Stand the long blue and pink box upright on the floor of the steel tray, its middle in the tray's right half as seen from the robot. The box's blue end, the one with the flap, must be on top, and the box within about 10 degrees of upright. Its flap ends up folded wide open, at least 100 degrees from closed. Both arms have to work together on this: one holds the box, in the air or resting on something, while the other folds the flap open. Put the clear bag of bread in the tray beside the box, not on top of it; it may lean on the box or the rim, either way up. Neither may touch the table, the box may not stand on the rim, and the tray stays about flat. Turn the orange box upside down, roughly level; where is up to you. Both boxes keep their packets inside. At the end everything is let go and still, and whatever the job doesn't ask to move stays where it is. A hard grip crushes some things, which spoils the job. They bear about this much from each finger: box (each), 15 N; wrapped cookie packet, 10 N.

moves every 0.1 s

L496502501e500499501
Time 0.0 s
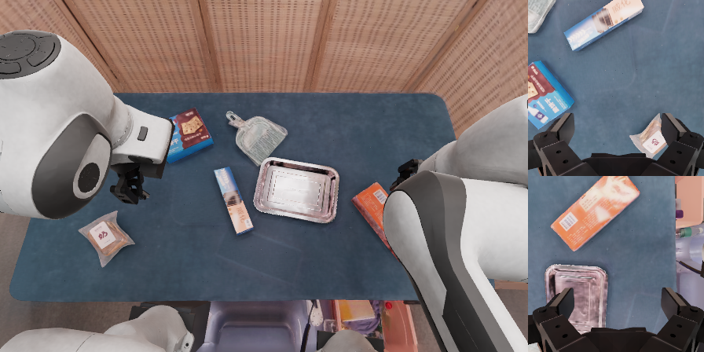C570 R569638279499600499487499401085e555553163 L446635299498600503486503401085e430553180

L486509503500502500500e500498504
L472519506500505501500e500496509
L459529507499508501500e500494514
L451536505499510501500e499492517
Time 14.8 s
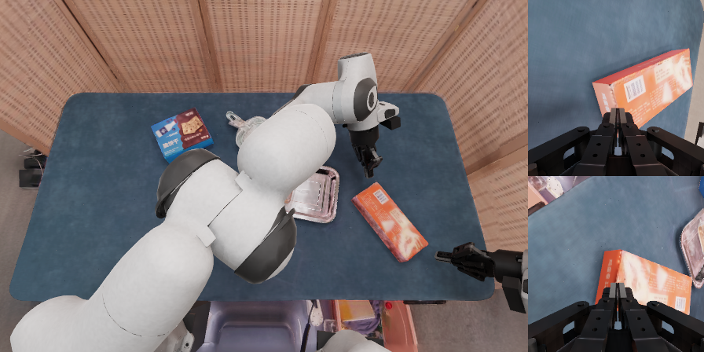C570 R620690262438575523445438555001e586552220 L582691320530576442519436426001e490602271

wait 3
R500513500 L500513499
R500524501501500501499 L499524498500500501499
R499521501 L500522499
R500515502 L502517500
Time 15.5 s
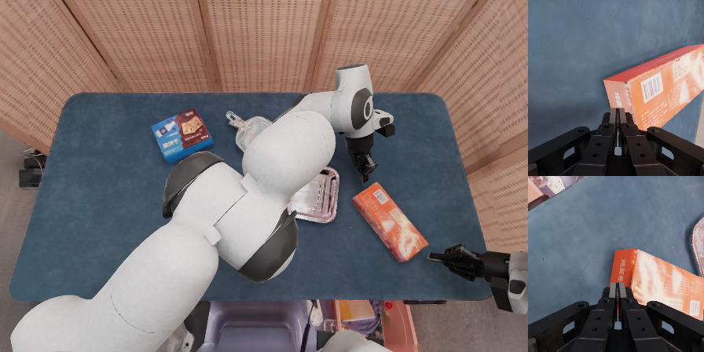C570 R619698262438574524445437555001e590555225 L582699320528577442520436425001e491605271

R501510502 L502511501
R499515500 L501515499
R500514500 L502514499
R500508503 L504507498
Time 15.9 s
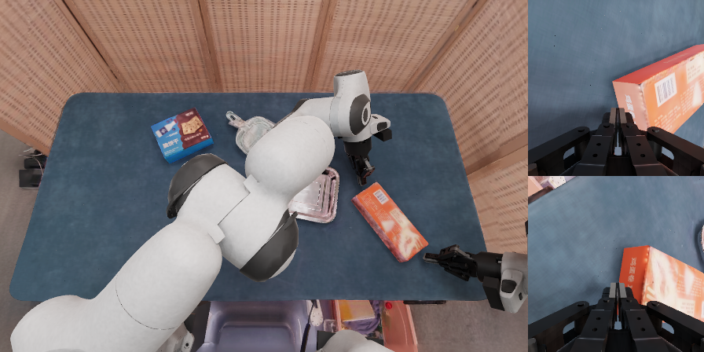C570 R619703262438575524445437555001e593558228 L582704319528577442520437425001e491607272

R499504505 L504503498
R497505504 L504504497
R498505503 L503504497
R498502504 L504502496
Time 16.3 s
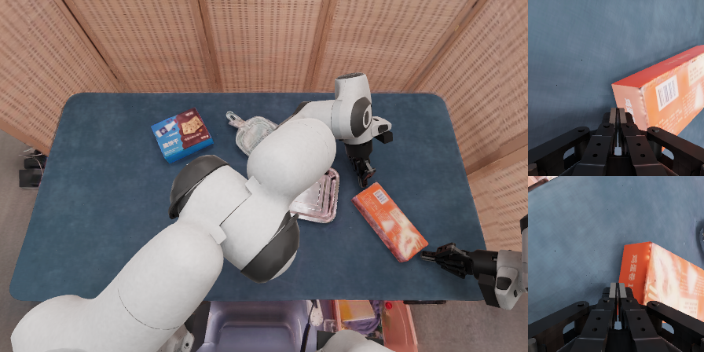C570 R619705264438574524445437555001e593558229 L583705318528577442520437425001e492608271

R497500506 L504500495
R496499506 L504500494
R498499503 L503500497
R498499501 L502500498
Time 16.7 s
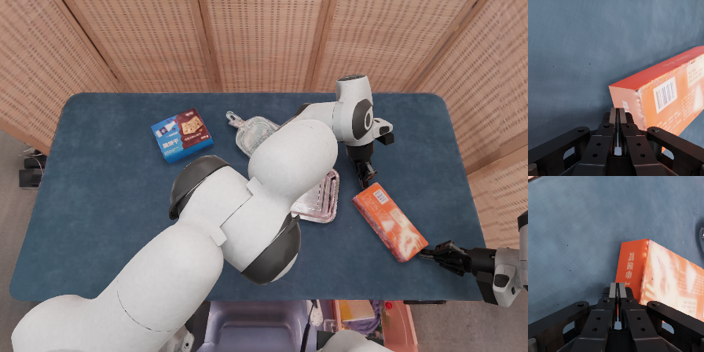C570 R618705265438575524445437555001e593559230 L583705317528577443520437425001e492607271

R498499501 L502500498
R498499501 L502500498
R498499501 L502500498
R498499502 L502500498
R498499502 L502500498
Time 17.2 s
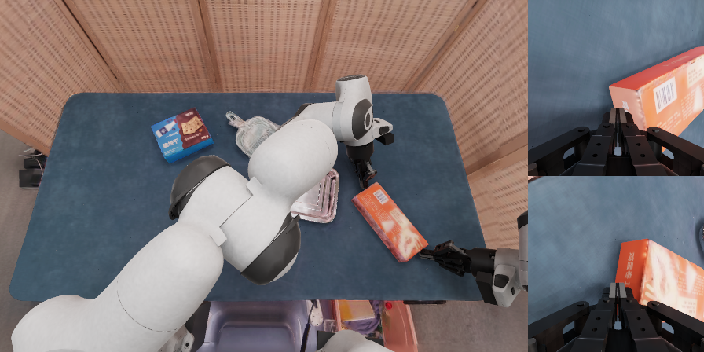C570 R618705265438575524445437555001e593558229 L583705317529577443520437425001e492607271

R499499502 L502500498
R499499502 L502500498
R500492502505497495499 L503493499503504494499
R501485503511494489499 L504485500507507487499
R501481503513494487499 L505481500509508485499
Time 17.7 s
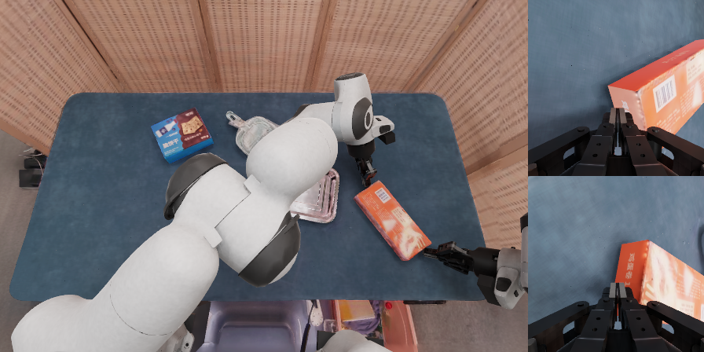C570 R619701265445578528435438545001e589555225 L585702318534577446507441420001e491603270

R500484503512493488499 L504483499508508486499
R504488504511493487499 L507488501509508486499
R505488506511493487499 L508489502509508485499
R504489505511493487499 L507489501509508486499
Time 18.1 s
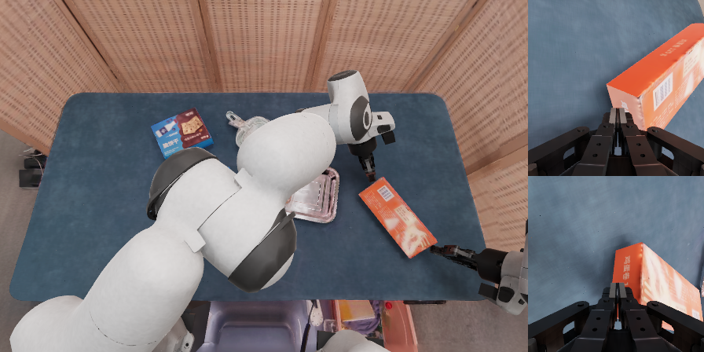C570 R621695267457583536420447527001e582550217 L587696320543576452485454413001e489595269

R504492505510493487499 L508490501510508486499
R504494505510493486499 L508493502510508486499
R504493505510492486499 L508494502510508486499
R504493506510492486499 L507493502510508487499
